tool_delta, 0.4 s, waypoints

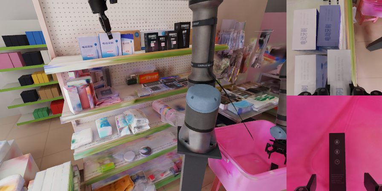R 876 865 687, -13 96 -24, -73 7 68, 77. L -178 30 808, 20 96 18, 38 9 -92, 28. Camera 146, -2 43 90, 100 5 0

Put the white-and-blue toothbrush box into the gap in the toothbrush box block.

R500500500500500500499 L500503489500500500517
